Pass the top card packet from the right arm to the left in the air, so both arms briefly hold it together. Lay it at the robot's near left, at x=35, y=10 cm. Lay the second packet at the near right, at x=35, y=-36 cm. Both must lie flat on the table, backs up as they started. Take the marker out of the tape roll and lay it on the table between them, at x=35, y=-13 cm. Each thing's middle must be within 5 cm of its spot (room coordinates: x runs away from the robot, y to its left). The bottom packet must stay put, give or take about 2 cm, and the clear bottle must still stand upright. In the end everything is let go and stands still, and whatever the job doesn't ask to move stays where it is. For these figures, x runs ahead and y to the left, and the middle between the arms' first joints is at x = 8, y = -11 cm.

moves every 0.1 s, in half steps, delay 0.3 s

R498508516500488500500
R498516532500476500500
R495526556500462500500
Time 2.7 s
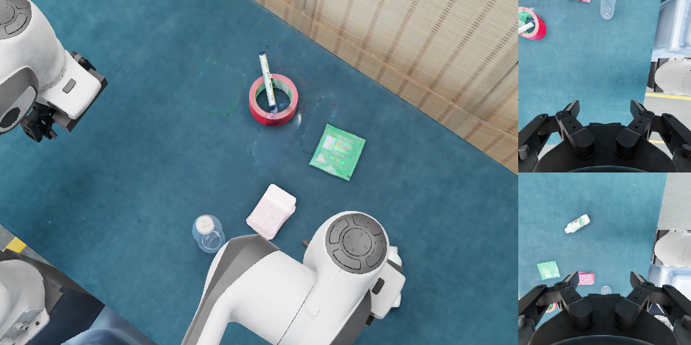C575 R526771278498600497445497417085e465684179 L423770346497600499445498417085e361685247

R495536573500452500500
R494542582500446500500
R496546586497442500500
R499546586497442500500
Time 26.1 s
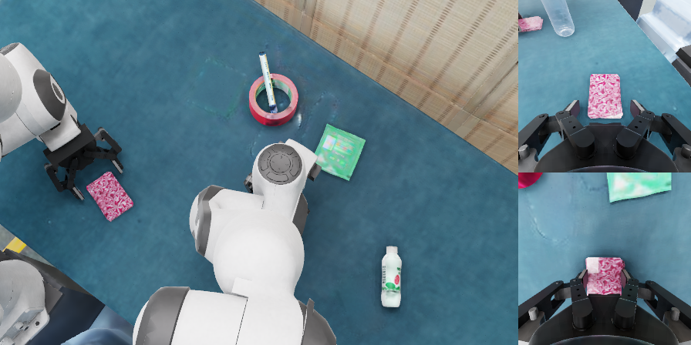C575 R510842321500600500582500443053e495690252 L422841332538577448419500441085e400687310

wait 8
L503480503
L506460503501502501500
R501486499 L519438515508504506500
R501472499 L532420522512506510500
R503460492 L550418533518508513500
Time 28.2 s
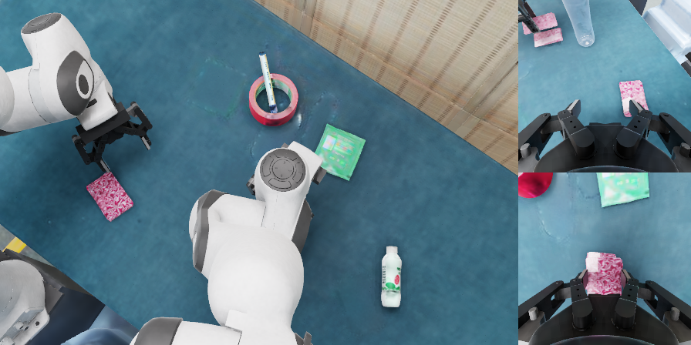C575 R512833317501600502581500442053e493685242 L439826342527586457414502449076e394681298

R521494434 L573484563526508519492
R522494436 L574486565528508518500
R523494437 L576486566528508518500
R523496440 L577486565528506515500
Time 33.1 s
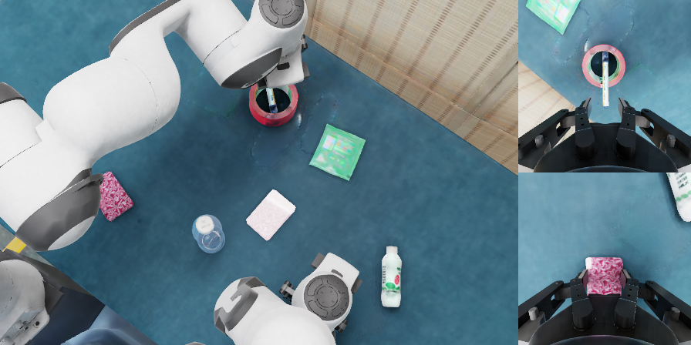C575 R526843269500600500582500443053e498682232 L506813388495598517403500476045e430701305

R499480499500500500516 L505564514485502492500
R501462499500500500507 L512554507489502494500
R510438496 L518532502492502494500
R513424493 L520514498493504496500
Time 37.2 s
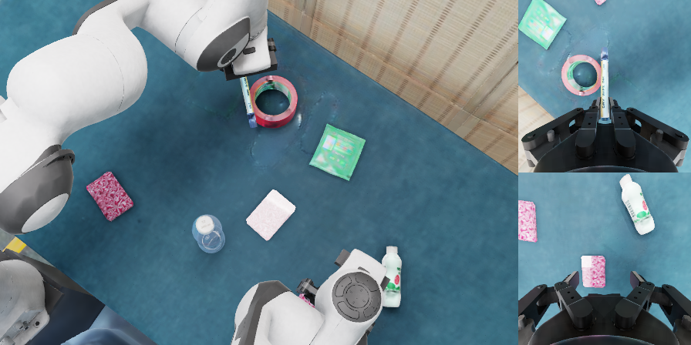C575 R534823268500600500582500443084e486677205 L492814382499600494403497476012e421695308

L427492425486498488490
L429494427489498488490
L427494428489498488490
L429496427489498488490
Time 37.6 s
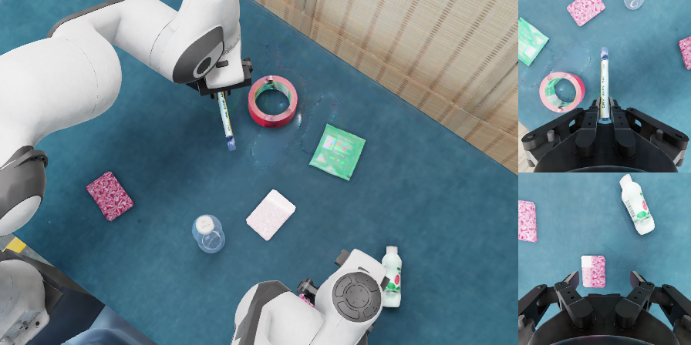C575 R534823268500600500582500443084e486677205 L482816371500599484403496477012e414690305

L430498428489498488490
L430498428489498488490
L432500427489498491490
L433500426489498491490
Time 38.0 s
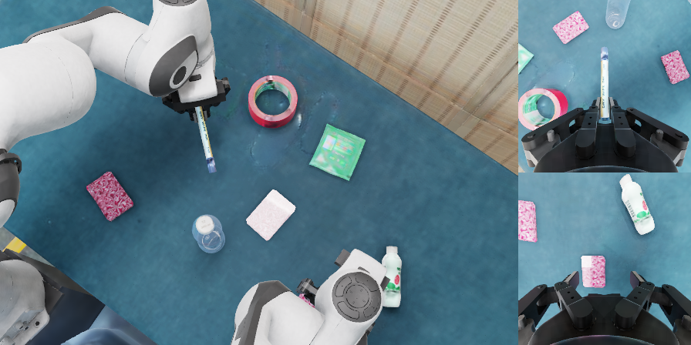C575 R534823268500600500582500443084e486677205 L472818360503596474403497477012e408687303

L436502423489496491490
L437502422489496491490
L440504419488488490490
L443506416488480490490
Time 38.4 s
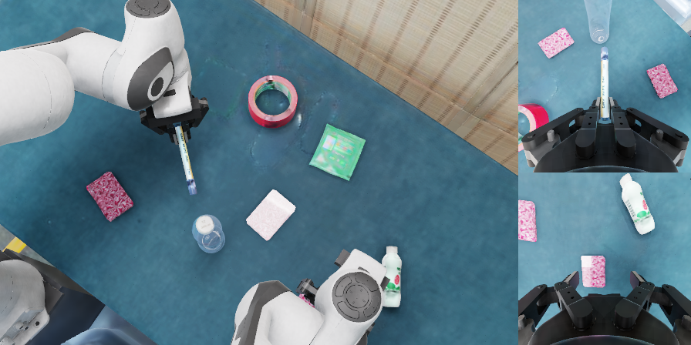C575 R534823268500600500582500443084e486677205 L463820350506594465403497477012e403684300

L450508415489472491490
L453510415489468491490
L465516415496464493490
L472520417500462494490
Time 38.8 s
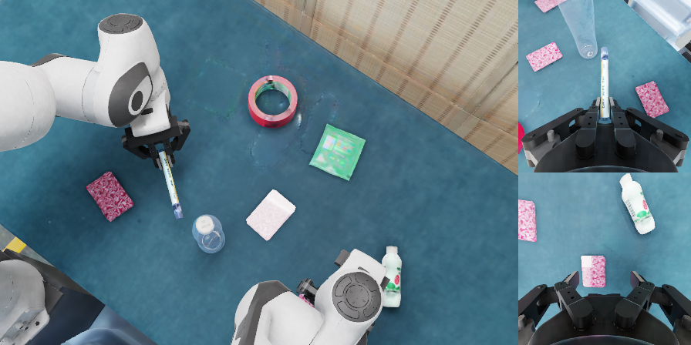C575 R534823268500600500582500443084e486677205 L455823337511589456404498471012e399682297

L483528417506458497490
L490532419510456499490
L500536424511456500490
L505540429511456503490
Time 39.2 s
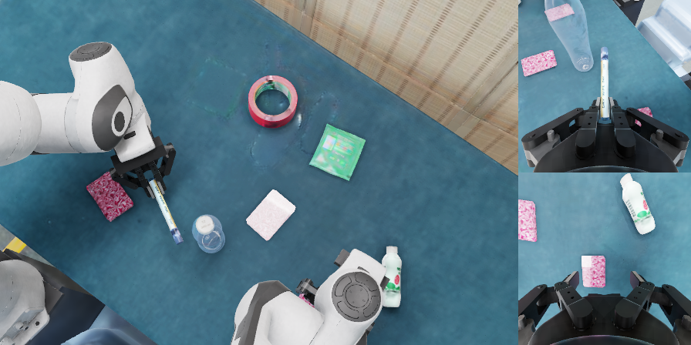C575 R534823268500600500583500444084e486677205 L452827324522585452411498455012e396680294

L509540442510460505490
L509540454510466505490
L507540469508478506490
L504540477510488507490
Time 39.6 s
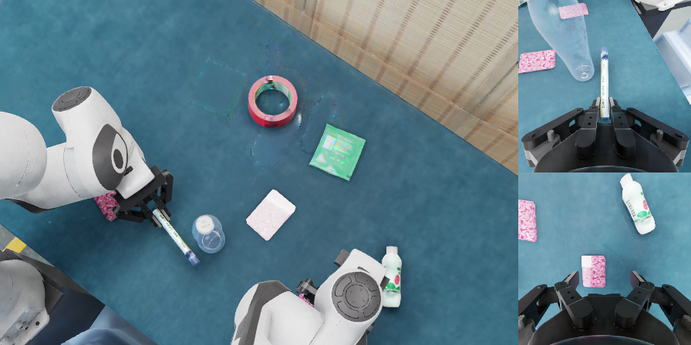C575 R534823268500600500583500444084e486677205 L454832312534585459424499435012e397680291

L500536489510494507490
L504532496510498507490
L501524504508498506490
L497518511508498506490
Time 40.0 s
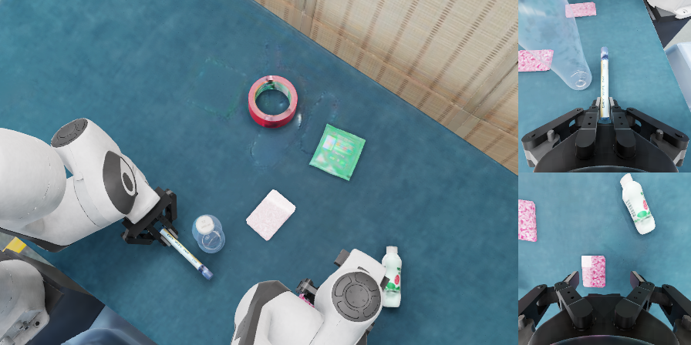C575 R534823268500600500583500444084e486677205 L458837304538585463432499427012e401681290

L492512515508498506490
L490510515508500506490
L490508515508500506520
L491506511507500504520
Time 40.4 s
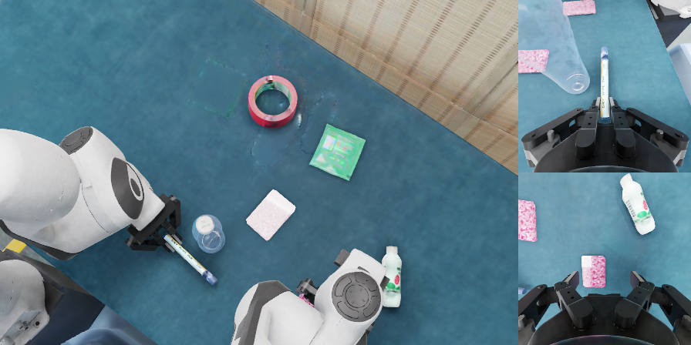C575 R534823268500600500583500444084e486677205 L459839302538585463432499427012e405682291

L493504507506500503519
L496502504503500503510
hold
hold
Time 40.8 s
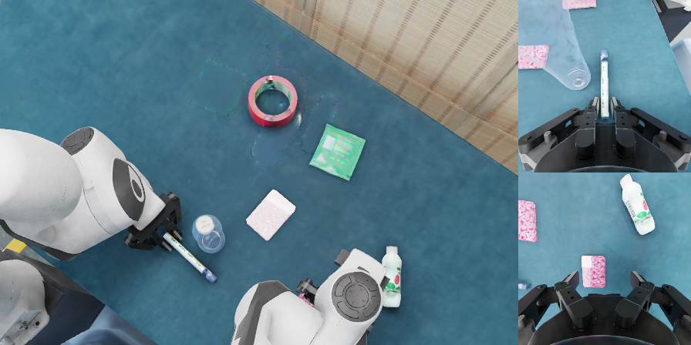C575 R534823268500600500583500444084e486677205 L458840304537587466432500427026e405682291

hold
hold
hold
hold
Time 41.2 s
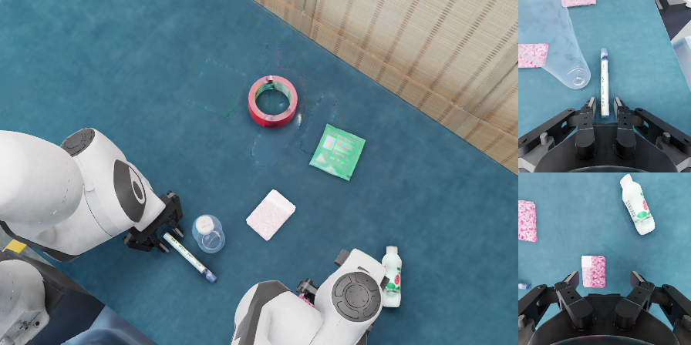C575 R534823268500600500583500444084e486677205 L458840304536587467432500427032e406682290

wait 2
L500484500
L500468503
L500448511
L499428520
L496418528499498496540
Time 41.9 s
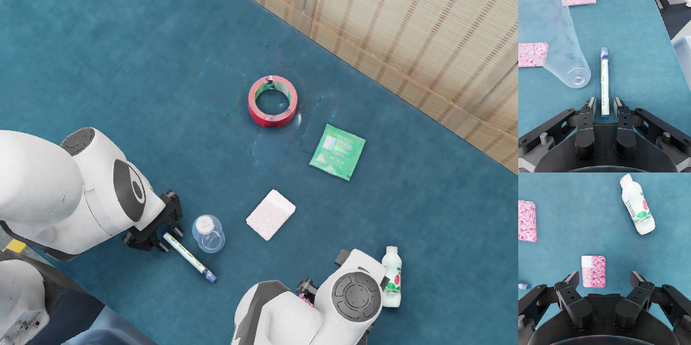C575 R534823268500600500582500443084e486677205 L458840304535587467432500427032e405682290

L492414532497498494540
L490416536497496494540
L486422541496496496540
L486436535496498496532
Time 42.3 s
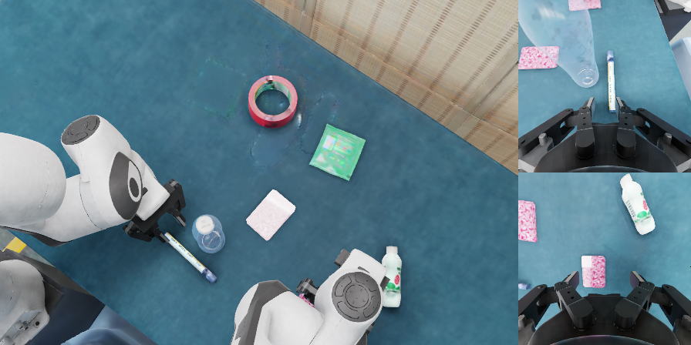C575 R534823268500600500582500443084e486677205 L459833309534588468431500427040e399680288

L485448528494498497524
L487464512494500497515
L490476501496500498506
L493484496
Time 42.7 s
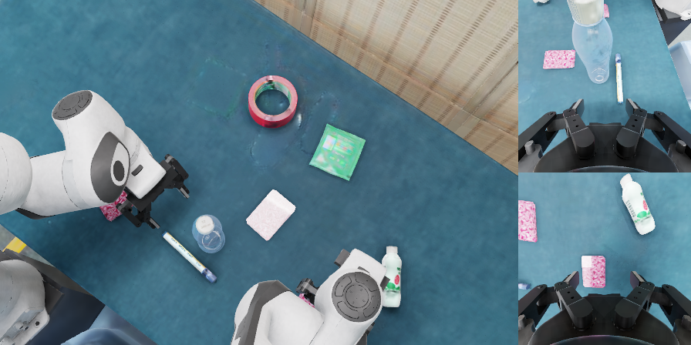C575 R534823268500600500582500443084e486677205 L459824316535588469432501427075e389678284

L493488493
L492490491
L492490491
L493490493
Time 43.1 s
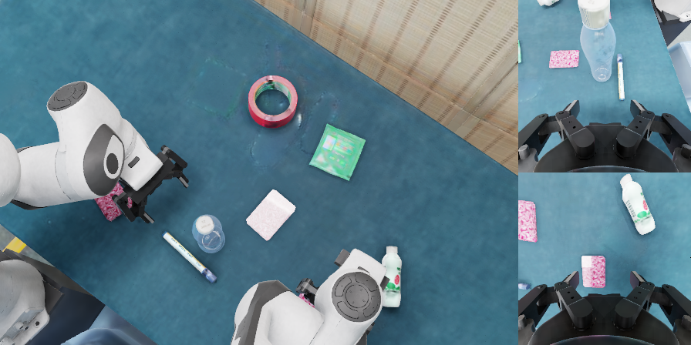C575 R534823268500600500582500443084e486677205 L459821318536588469432502426085e387677283

L493492496
L495494494
L496498496
L499500496
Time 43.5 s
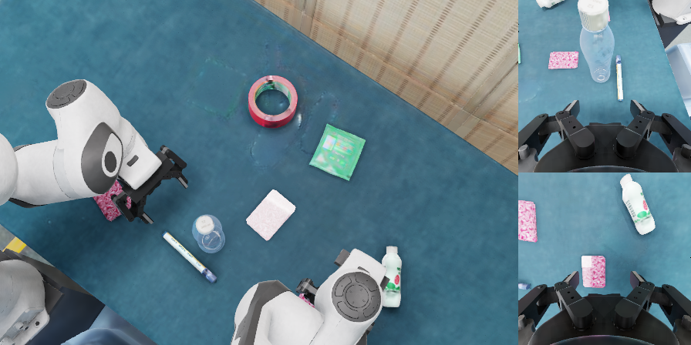C575 R534823268500600500582500443084e486677205 L458820318536587467432500427085e386677283

hold
hold
hold
hold
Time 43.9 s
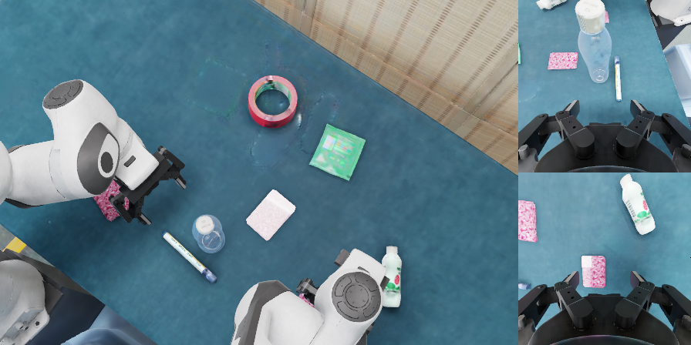C575 R534823268500600500582500443084e486677205 L458820317536587467432500427085e385677282

hold
hold
hold
hold
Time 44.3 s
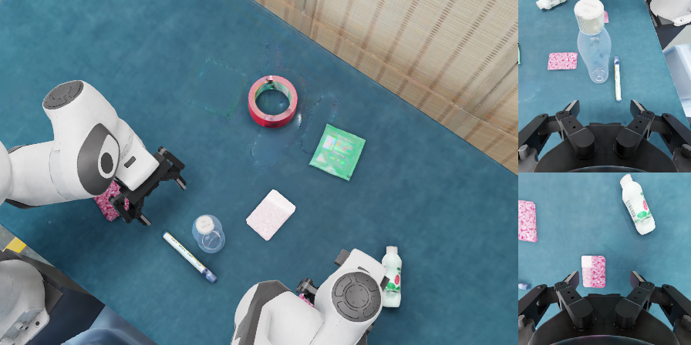C575 R534823268500600500582500443084e486677205 L458820317536587467432500427085e384677282

hold
hold
hold
hold
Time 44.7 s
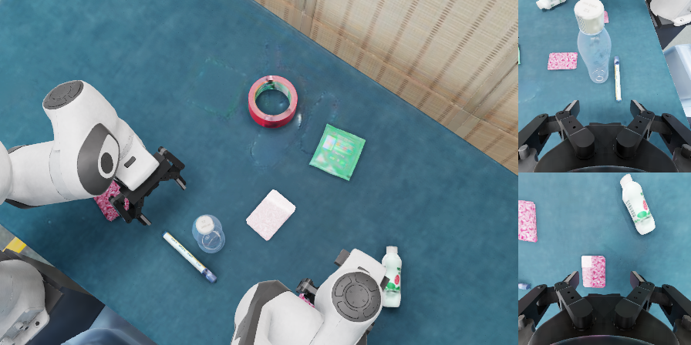C575 R534823268500600500582500443084e486677205 L458820317536587467432500427085e384677282

hold
hold
hold
hold
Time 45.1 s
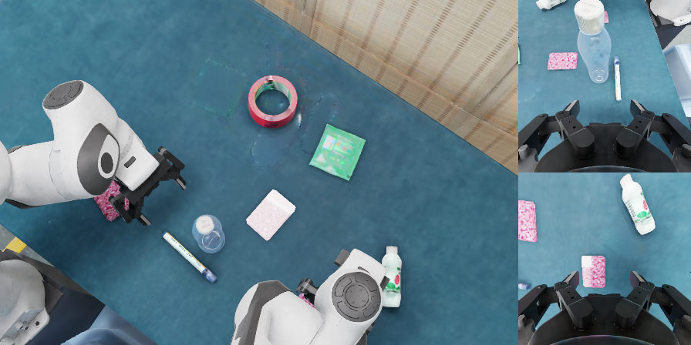C575 R534823268500600500582500443084e486677205 L458820317536587467432500427085e384677282

done
